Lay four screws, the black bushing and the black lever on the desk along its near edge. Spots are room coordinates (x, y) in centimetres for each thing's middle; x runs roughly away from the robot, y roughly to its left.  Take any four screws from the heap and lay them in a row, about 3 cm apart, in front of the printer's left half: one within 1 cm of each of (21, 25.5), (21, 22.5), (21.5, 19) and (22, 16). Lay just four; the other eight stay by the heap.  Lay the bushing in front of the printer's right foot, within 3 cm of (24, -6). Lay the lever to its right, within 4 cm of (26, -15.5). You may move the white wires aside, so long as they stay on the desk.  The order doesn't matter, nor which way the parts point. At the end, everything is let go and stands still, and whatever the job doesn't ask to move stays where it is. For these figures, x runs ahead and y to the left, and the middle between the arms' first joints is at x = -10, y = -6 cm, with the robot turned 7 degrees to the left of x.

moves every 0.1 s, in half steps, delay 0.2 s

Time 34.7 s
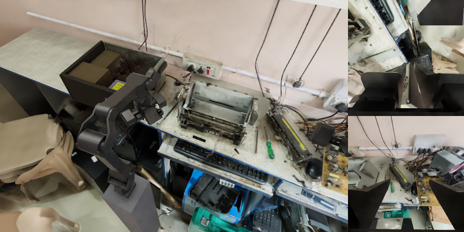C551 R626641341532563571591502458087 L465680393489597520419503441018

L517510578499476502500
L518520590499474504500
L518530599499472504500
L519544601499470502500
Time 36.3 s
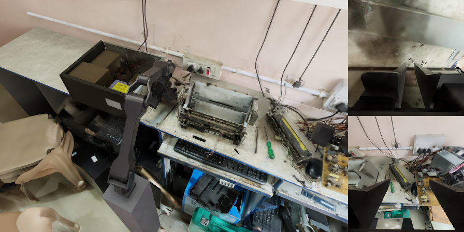C551 R626641341532563571591502458087 L473707440474596510459498409018

L500510500
L498516501
L498520501
L498520501
L499518502
L500520500
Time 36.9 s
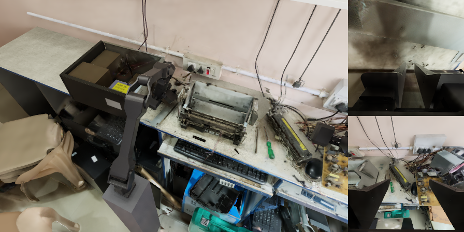C551 R626641341532563571591502458087 L472710440474596510459498409018

L502514499
L501512498
L499510498498500501482
L499508498498500501482
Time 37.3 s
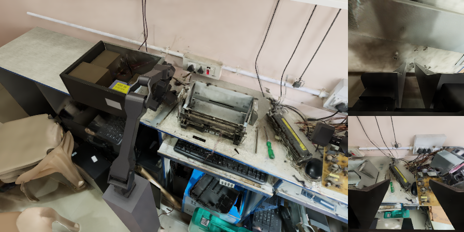C551 R626641341532563571591502458087 L472712441474596510459499409018

L499508498498500501495
L499506498
L499506498
L499506498
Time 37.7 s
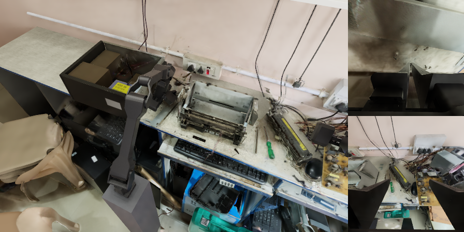C551 R626641341532563571591502458087 L472712441473596511459499409002

L497480480503510503498
L494452462510520508498
L493442450515530510498
L492440448519534509498
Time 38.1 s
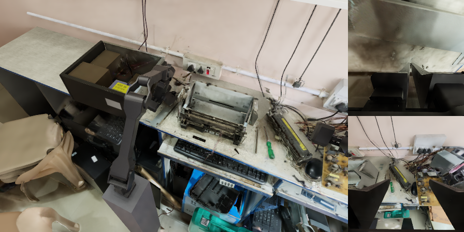C551 R626641341532563571591502458087 L471709437472595514454499411002

L491446442517534510498
L491448444519534509498
L491452444519534507498
L491454444519536507498
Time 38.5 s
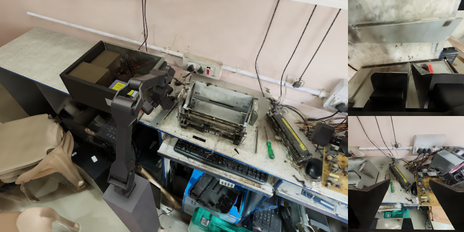C551 R626641341532563571591502458087 L470697426472590532434507425002

L491454444519536507498
L492454446520534505498
L492456446520534505498
L494456446519536503498
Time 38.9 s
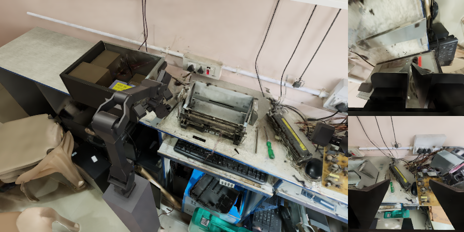C551 R626641341532563571591502458087 L468689416478585548419511443002

L494456446519536503498
L494456446519536501498
L496474468511522501498
L499492490504508501498
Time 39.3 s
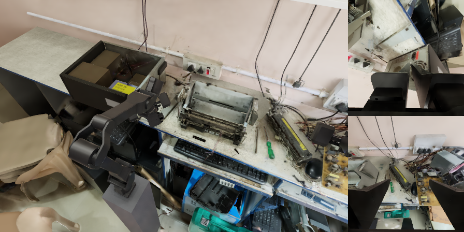C551 R626641341532563571591502458087 L467680405491577563407517466002

hold
hold
hold
hold
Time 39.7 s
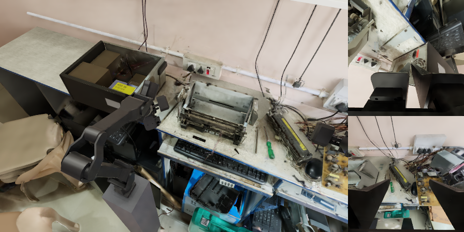C551 R626641341532563571591502458087 L467678402495575566405517473002

L511512501499506502498
L543546507494524510498
L581586509490546517498
L601616498490562523498
L601622481490566523498
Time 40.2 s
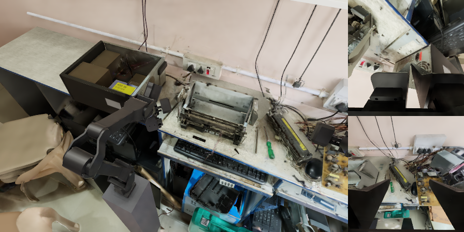C551 R626641341532563571591502458087 L474687403500577563401511487002

L582608472493558520498
L551570476495538512498
L522530488497516505498
L506506498
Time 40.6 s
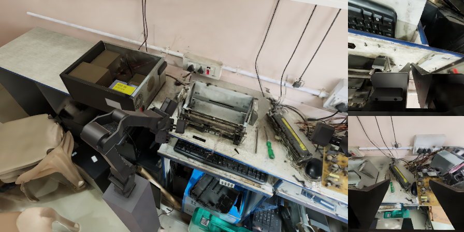C551 R626641341532563571591502458087 L489706399513582556403499524002

hold
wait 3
L500510500
L498516501
L498518501
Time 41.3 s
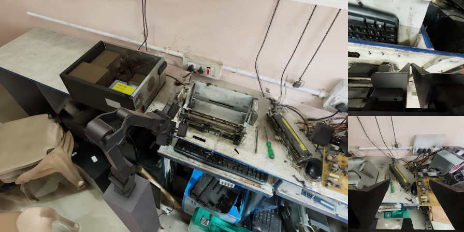C551 R626641341532563571591502458087 L491708399514582555404498528002

L498516501
L500512500
L500512500
L500506500500500500514
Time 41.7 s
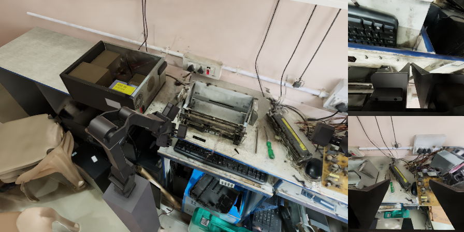C551 R626641341532563571591502458087 L490711399514582555404498527002

L500502500500500500513
L500500500500500500512
hold
hold
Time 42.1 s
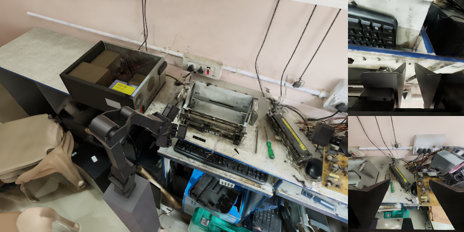C551 R626641341532563571591502458087 L490712399514582555404498527015

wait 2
L495478495
L492452492
L486428485
L480420479
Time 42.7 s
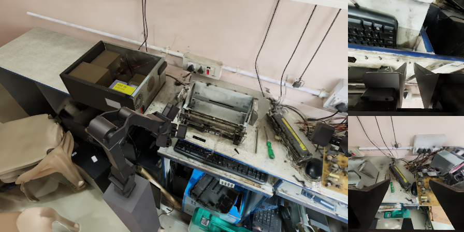C551 R626641341532563571591502458087 L490709398514582555404498527015

L474420472
L471420468
L471430468
L474442472
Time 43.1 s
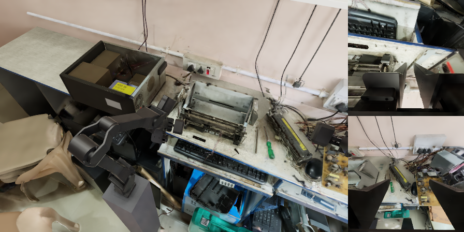C551 R626641341532563571591502458087 L486694394514582555404498527015

L486470485
L497488497
hold
hold
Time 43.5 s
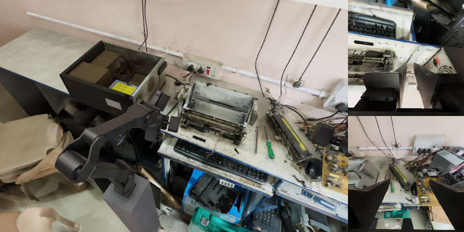C551 R626641341532563571591502458087 L482685390514582555404498527015

hold
R500502500
R501506502497496497500
R499512504492492494500
R499518504489488489500
R500522506486486485500
R500530508481484482500
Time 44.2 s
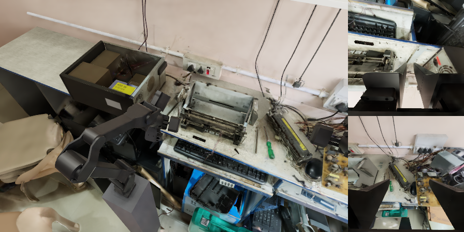C551 R625643341531565570593497463087 L482685390514582555404498527015

R498532509478478481500
R498540507475474478500
R498544507475472476500
R496546509472468474500
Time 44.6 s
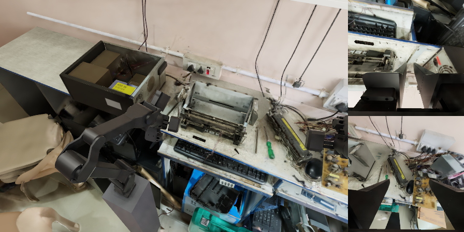C551 R625650343529570565596480479087 L482685390514582555404498527015

R496548509470466473500
R494552508468462473500
R493554504467460471500
R492554502467458471500
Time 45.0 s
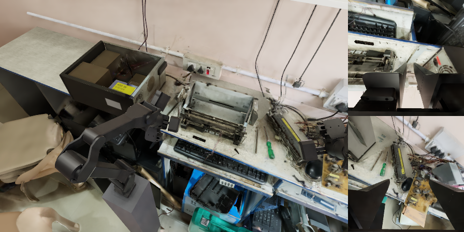C551 R624658344527576558593464504087 L482685390514582555404498527015

R490556503466454472500
R492556502464452474500
R491558498464452474500
R489556497466450474500
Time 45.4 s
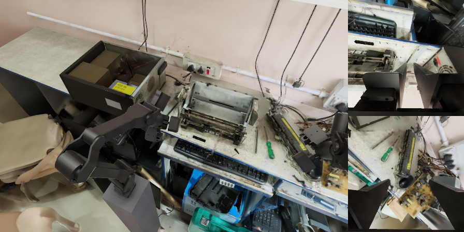C551 R622669345525584548578453541087 L482685390514582555404498527015

R488556495467450476500
R488554495465448478500
R490552492466450480500
R489550490468450482500
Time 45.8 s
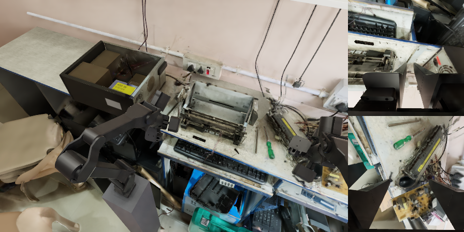C551 R620680344524590537549456575087 L482685390514582555404498527015

R489546489471450483500
R489542490471452485500
R489540490472456487500
R489538490474458488500
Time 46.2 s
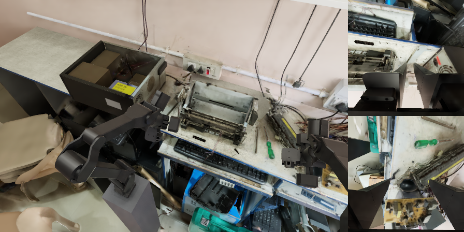C551 R618690342524594526514471595087 L482685390514582555404498527015

R493534488477460490500
R493530488479464491500
R493526489482470494500
R494522491484474496500
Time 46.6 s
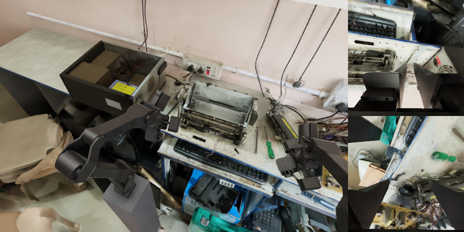C551 R616698339525596515481489598087 L482685390514582555404498527015

R497516495488478495500
R499510496493484496500
R499506496495492497500
R499502498
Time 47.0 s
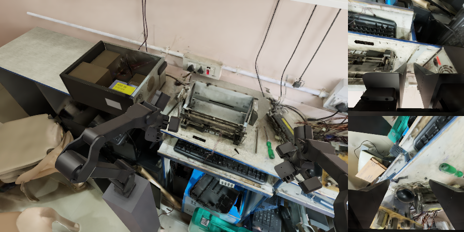C551 R615701338525596511467497594087 L482685390514582555404498527015

hold
hold
hold
hold
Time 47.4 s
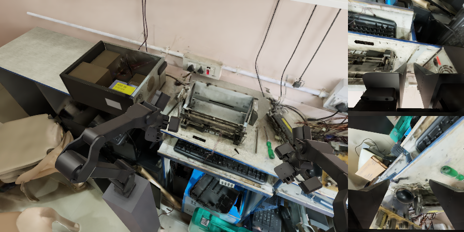C551 R615702338525596510465499594087 L482685390514582555404498527015

hold
R507506502500498500460
R516510504498498501460
R520512505498498499460
R520510507498496499466
R518514506498496499488
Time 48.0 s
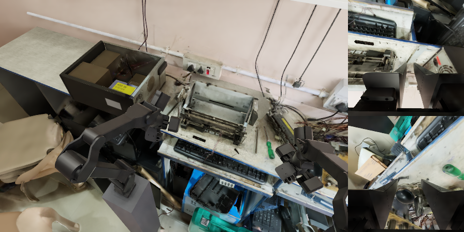C551 R617703338526596510464500593029 L482685390514582555404498527015

R518512506
R516514506500498500506
R516518504498498501500
R509520504
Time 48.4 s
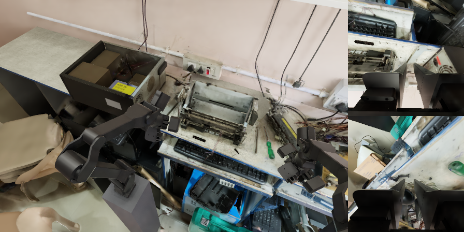C551 R621706339526596509462501593017 L482685390514582555404498527015

R507520504
R504520501
R502520499
R500514500
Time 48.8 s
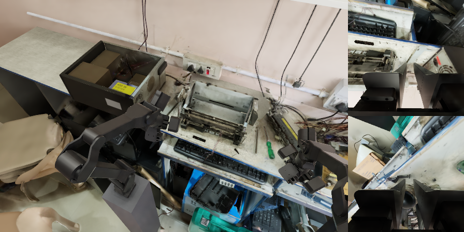C551 R622709340526596509462502592017 L482685390514582555404498527015

R500510500
R498506501500498500484
R500502500500498500484
hold
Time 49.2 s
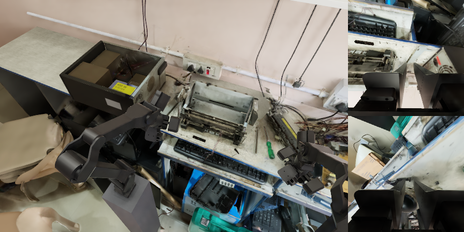C551 R623712340526596509462502592005 L482685390514582555404498527015

hold
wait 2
R487476499499488496500
R476448502498476494500
R466440505500466492500
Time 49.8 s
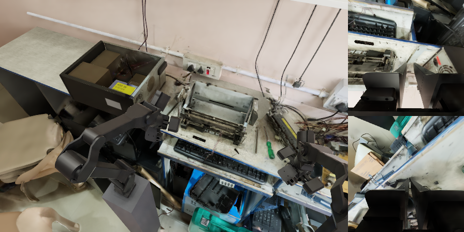C551 R622711340526596510459502591001 L482685390514582555404498527015

R465446507502464491500
R460456507504462491500
R460458505504460491500
R462462504503460489500
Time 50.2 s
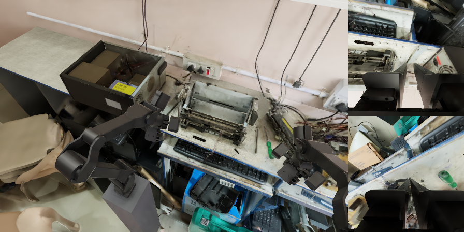C551 R614700341527595517438504578001 L482685390514582555404498527015

R460462507504460491500
R476478504501476496500
R492490502501492498500
hold
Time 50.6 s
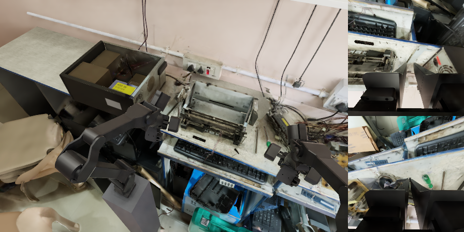C551 R608694342528593525421507562001 L482685390514582555404498527015

hold
hold
hold
R487504512501500502500
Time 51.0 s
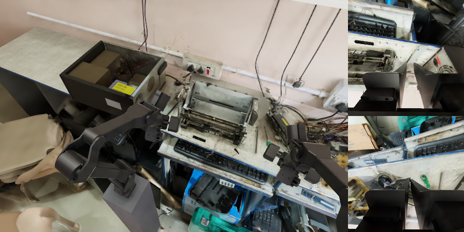C551 R607694342527593526420507560001 L482685390514582555404498527015

R449520543502500506500
R402540568498500509500
R373554574499500511500
R372556561498500509500
R408542537500500506500
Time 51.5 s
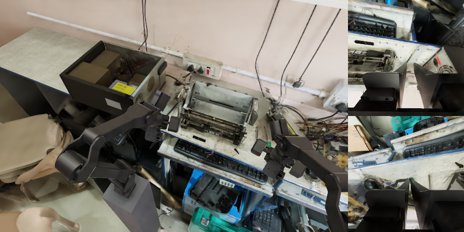C551 R594699350524594525420504560001 L482685390514582555404498527015

R459520515
R493504504
R500498500
hold
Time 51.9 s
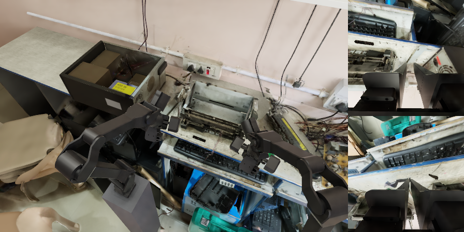C551 R579706357521595525420502561001 L482685390514582555404498527015

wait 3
R500512500
R500524500
R501526502
R500522500
R500516500
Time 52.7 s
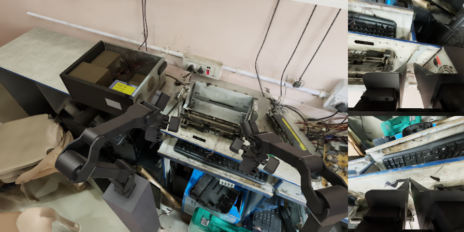C551 R580709357521595525420502561001 L482685390514582555404498527015

R500512500
R500506500498500501514
R499504498498500501512
R500500500500500500510
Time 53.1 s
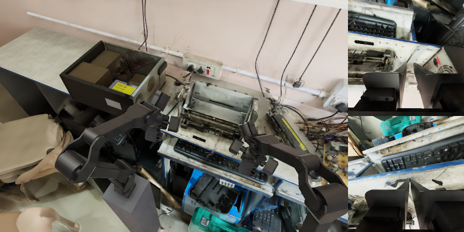C551 R580711357521595525420502561002 L482685390514582555404498527015

R500502500500498500495
hold
hold
hold
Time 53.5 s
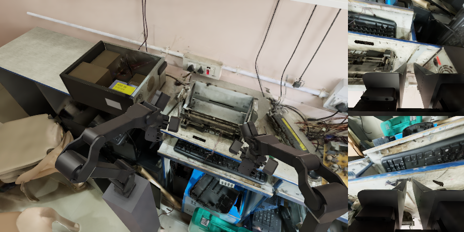C551 R580712357521595525420502560012 L482685390514582555404498527015

hold
R505478497502502499500
R512458493
R526442489504506499500
R537436484507510496500
